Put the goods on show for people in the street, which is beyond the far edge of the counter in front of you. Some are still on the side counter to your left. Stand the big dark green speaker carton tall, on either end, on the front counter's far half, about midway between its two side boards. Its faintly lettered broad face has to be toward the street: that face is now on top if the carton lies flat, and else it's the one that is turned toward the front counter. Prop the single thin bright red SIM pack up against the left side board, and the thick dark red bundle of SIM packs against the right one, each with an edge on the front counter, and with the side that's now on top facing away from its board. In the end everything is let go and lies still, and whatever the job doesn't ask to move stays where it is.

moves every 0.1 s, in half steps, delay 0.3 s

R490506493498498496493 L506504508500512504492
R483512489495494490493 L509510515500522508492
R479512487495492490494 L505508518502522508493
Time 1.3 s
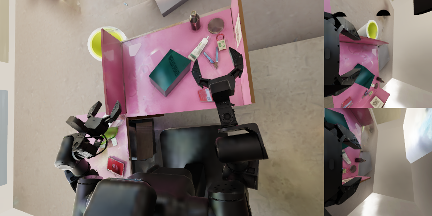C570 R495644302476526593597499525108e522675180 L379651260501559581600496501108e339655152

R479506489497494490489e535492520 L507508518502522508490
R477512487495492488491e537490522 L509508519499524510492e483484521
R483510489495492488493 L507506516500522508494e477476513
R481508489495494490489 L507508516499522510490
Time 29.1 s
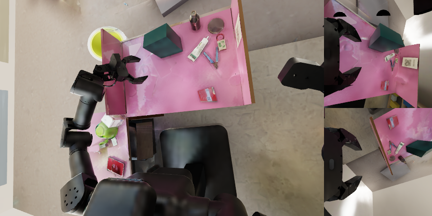C570 R560634292499580560530443576100e584598172 L408688304554579529543504410099e343637209

L537512490500504500500e512508507
L626534463498512496500e537524520
L731556415494526494500e572544536
L792562358494536494500e598554540
L680534398496524496500e561534521
L661524385496526496500e561530517
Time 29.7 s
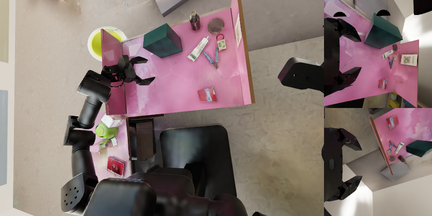C570 R560634292499580560530443576100e584598172 L431694297557579524537502407099e349641212

L665520375500524498500e571528518
L660510365498526496500e567526514
L557506443500510500500e526510503
L509502488
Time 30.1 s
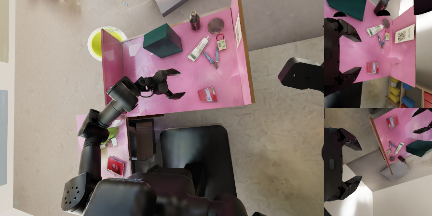C570 R560634292499580560530443576100e584598172 L472699272563577512518500402099e362648217

hold
hold
hold
hold
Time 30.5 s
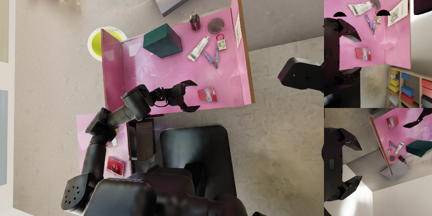C570 R560634292499580560530443576100e584598172 L479700265564577509514500401099e369651218

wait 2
L508512500500502500494
L514520503500502500494
L518524503500502500495
L518524503
L516524501
L514520503
L512518503
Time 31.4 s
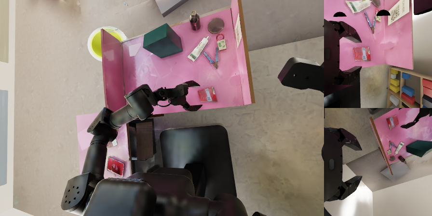C570 R560634292499580560530443576100e584598172 L482704266564576509513500401094e371651218

L508512502
L508512502
L510510505
L510512503
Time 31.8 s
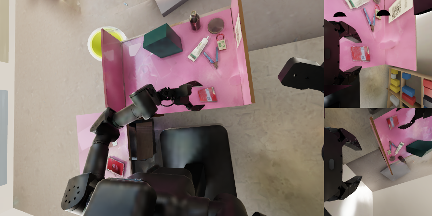C570 R560634292499580560530443576100e584598172 L485708266564577508513500401094e374653218

L510512503
L508510502e508494508
L508510502e508492508
L506508506500502502500
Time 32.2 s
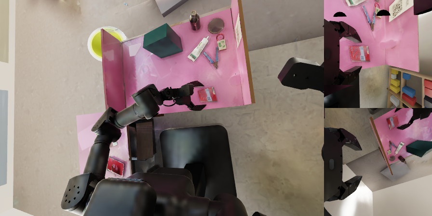C570 R560634292499580560530443576100e584598172 L487710266564576508513500401094e375653219

L506506504
L506504502
L504504502502500500495
L506504502502500500495
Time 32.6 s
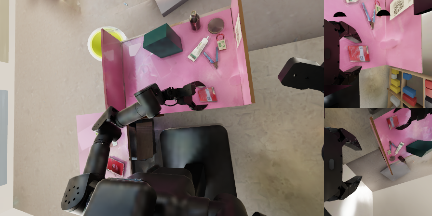C570 R560634292499580560530443576100e584598172 L488712267564577507512499401094e376652219

L506506502
L506506502
L504506502
L504504502
